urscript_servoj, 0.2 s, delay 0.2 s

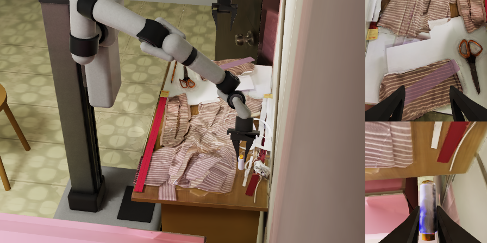R joints -85 17 -118 -47 19 27 -57, 569 -352 117, 2 -54 -84, 100 -2 4, 19. L joints -72 77 -80 -86 41 -14 -68, 444 296 203, 5 -64 -77, -100 -9 0, 51. Torso joints 579. Base. Camera 590 -1774 1453, -11 76 -64, 99 15 0
servoj([-1.4921, 0.2916, -2.0620, -0.8236, 0.3382, 0.4703, -0.9895]) # right
rq_move(202) # right
servoj([-1.2581, 1.3419, -1.3884, -1.4995, 0.7187, -0.2439, -1.1863]) # left
rq_move(110) # left
set_torso([0.579])
set_base([0.000, 0.000, 0.0000])

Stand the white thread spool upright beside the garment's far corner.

servoj([-1.3279, 0.2384, -2.0853, -0.6248, 0.2236, 0.4603, -0.9871]) # right
rq_move(240) # right
rq_move(108) # left
